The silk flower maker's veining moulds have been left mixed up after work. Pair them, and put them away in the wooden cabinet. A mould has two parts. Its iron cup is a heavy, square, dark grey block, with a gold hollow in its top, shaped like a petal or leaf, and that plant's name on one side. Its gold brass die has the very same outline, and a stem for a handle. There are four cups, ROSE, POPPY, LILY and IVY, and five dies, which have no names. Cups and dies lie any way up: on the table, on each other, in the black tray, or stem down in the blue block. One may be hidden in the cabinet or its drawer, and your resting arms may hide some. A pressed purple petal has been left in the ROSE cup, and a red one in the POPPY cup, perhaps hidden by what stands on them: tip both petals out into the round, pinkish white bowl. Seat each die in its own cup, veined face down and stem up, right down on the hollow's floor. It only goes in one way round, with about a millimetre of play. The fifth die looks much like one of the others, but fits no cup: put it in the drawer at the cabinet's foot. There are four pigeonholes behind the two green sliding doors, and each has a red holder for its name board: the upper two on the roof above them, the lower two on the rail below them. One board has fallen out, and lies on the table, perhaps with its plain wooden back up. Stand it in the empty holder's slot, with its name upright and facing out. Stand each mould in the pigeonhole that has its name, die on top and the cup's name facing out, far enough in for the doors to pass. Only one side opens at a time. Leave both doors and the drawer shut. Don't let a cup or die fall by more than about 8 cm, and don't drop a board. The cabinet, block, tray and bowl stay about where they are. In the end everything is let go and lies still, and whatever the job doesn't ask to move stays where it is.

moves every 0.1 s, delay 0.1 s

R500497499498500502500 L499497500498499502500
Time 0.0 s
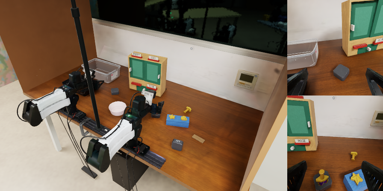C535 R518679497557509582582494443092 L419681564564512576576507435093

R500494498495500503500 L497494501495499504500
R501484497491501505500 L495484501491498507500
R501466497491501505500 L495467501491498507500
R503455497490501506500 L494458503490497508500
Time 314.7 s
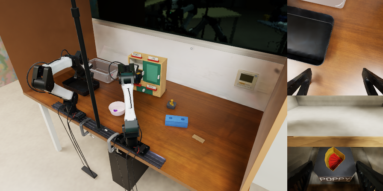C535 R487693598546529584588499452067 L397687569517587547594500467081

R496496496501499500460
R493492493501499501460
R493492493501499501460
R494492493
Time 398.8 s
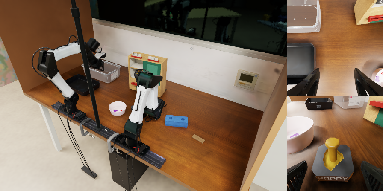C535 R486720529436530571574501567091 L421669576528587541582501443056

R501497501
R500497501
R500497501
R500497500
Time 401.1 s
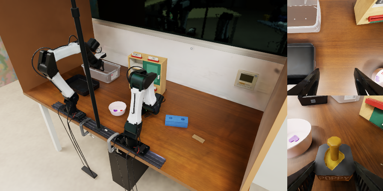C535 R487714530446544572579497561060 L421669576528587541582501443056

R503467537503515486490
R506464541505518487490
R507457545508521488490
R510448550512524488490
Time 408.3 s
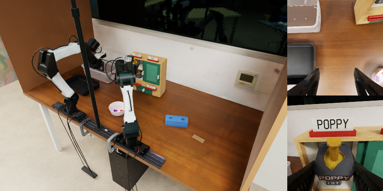C535 R482663584547500588588503453060 L421669576528587541582501443056

R498531511496499500490
R499530511496499500490
R500528509496499500490
R500527508496500499490
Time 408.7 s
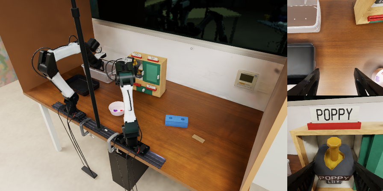C535 R482666585547501588588502453060 L421669576528587541582501443056

R499525506497500499490
R499524506496500499490
R499524505496500499490
R499524505495500499490
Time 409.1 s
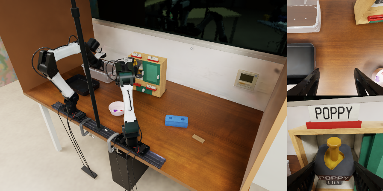C535 R483666586547500588588503453060 L421669576528587541582501443056

R499522504496500499490
R499514502
R500505501
hold
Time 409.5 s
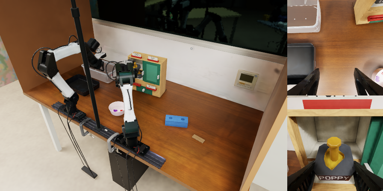C535 R482672587547504588588500453060 L421669576528587541582501443056

hold
R501499503499500501490
R503497506497500502490
R505496509496500503490
R506496509496500504490
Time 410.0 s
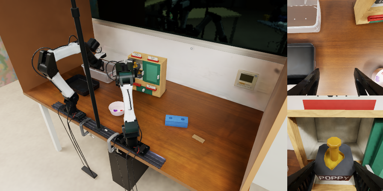C535 R483672589547507588588499453061 L421669576528587541582501443056

R507496508496500504490
R508496508496500504490
R508496508496500504490
R509496509496500504490
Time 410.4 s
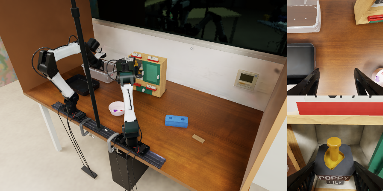C535 R484671592546512588589499454060 L421669576528587541582501443056

R507497505498501503490
R507497505498501503490
R506498506498501503490
R505497507498501503490
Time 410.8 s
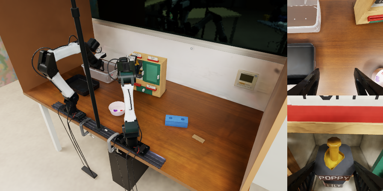C535 R486670594545517588589499455060 L421669576528587541582501443056

R505498505499501503490
R505497505
R505497506
R505497506500502501490
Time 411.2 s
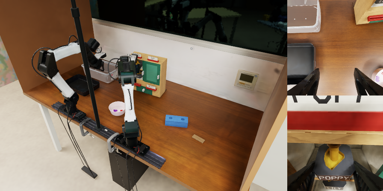C535 R487670597544520588589500455060 L421669576528587541582501443056

R504498504
R503498501
R503497500
R503497500
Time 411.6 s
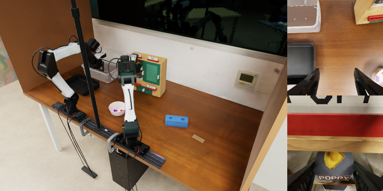C535 R487670598544521588589500455060 L421669576528587541582501443056

R503497500
R503497500
R503498499
R503499499
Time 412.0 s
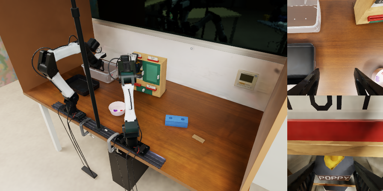C535 R487670598544521588589501455060 L421669576528587541582501443056

R503500499
R502500499
hold
hold
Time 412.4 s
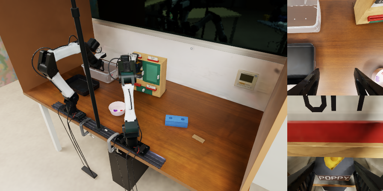C535 R488670598545520587589501454060 L421669576528587541582501443056

hold
hold
hold
R500500500500500500514
R500500500500500500509
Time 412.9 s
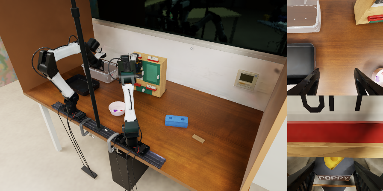C535 R488670598545520587589501454061 L421669576528587541582501443056

R500500500500500500508
R499523495493499499500
R494525489492499500500
R489524483493498500500
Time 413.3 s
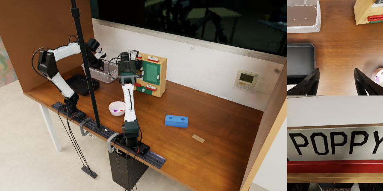C535 R488663599546515587588504453070 L421669576528587541582501443056

R485520477494498500500
R483515474495498500500
R477511468496498500500
R474512463497498500500
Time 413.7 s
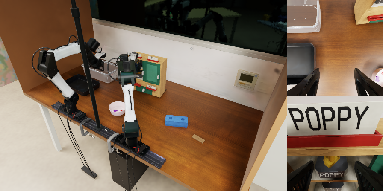C535 R487665593547518587588503452070 L421669576528587541582501443056

R477514458496499499500
R481517455495499499500
R487518464495499499500
R496521465493498501500 L505501501503500500500
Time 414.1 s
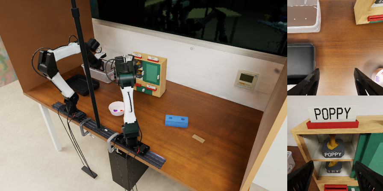C535 R481664581546518587588503453070 L421669576528587541582501443056

R503525462490496501500 L510502503505500500500
R506528456488495502500 L513504503507500501500
R501524470491494502500 L506506502504498502500
R505526471491494502500 L514507505506497501488
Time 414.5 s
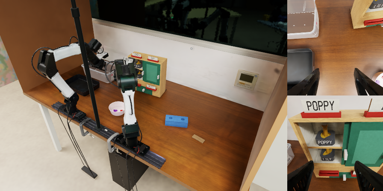C535 R482665569545523587589502454070 L425669577530584545581503441056

R509532467489494502500 L525507509509496500488
R512536460488494502500 L533511509511496500494
R506528472491494502500 L519514507506495502500
R506529472491494502500 L518514506506494502493
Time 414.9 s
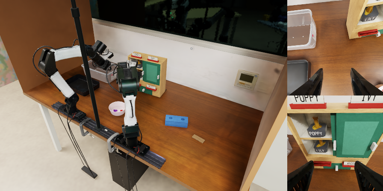C535 R488667558542528586589502455070 L437670579533577555580508441045

R508534468489493502500 L525511507508494500493
R512537461488493502500 L534513506509495499500
R506530472490493502500 L520515505505494501500
R505531472490493502500 L520514503505494500492
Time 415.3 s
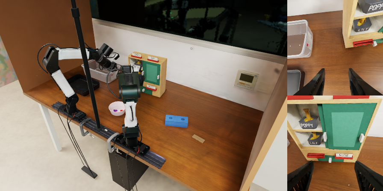C535 R492670549540532586590502457070 L447671580535570562581510442039

R507535468488492501500 L527511502507494498492
R511537461487492501500 L535513500508495497500
R505531472489492500500 L521515500506494499500
R503532473489491501500 L520514500506494498500
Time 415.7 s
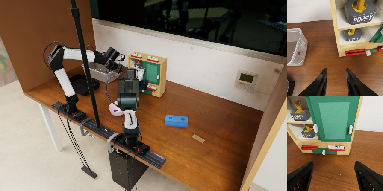C535 R498673539538537585591503458070 L458672580538563568582510444031

R505536469488491501500 L525512498507494497500
R509538461487491501500 L533515496507494496500
R502532472489491501500 L522514497504495498500
R499531475490491501500 L522511498505494497500
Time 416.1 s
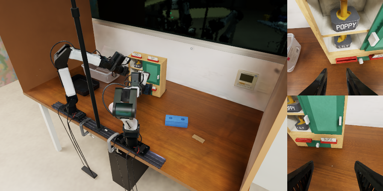C535 R504676528537541583591501459070 L470676577540555573584510446031

R500534474490491501500 L528505497507494493500
R502536470489492502500 L534508494507495493500
R497532479491492501500 L523505497504495496500
R493530485492491501500 L519501499504495495500
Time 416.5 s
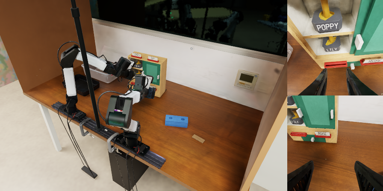C535 R508678521536543583592501460070 L479679574542549576585508448031

R493531486492492502500 L520497500505495493500
R495530486492493502500 L522499499504496494500
R494530488492493502500 L518503499503496496500
R492529490492493502500 L515501500503496496500
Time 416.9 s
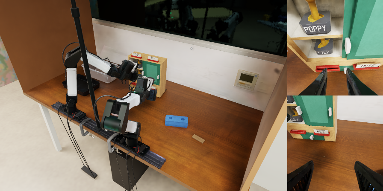C535 R509678517535543583592501461070 L485679573544543579586505450031

R491529492492494502500 L513499501502497496500
R491528494492494502500 L512499502502497496500
R492529495492495502500 L511499502502497496500
R492529495492495502500 L511501501502497497500
